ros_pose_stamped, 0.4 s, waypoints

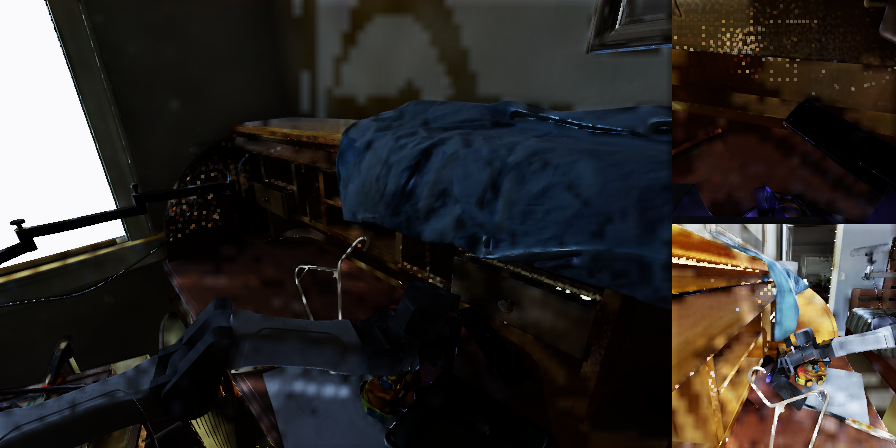R 717 45 10, 79 50 -35, 53 -85 -2, 48. Camera 368 -390 517, 29 87 -38, 94 -34 -7
pose: {position: {x: 0.7171, y: 0.0451, z: 0.0104}, orientation: {x: -0.792, y: -0.221, z: -0.545, w: 0.165}}
gripper: {position: 0.0481}

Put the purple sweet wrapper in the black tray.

pose: {position: {x: 0.7185, y: 0.0468, z: 0.0325}, orientation: {x: -0.786, y: -0.224, z: -0.552, w: 0.165}}
gripper: {position: 0.0427}
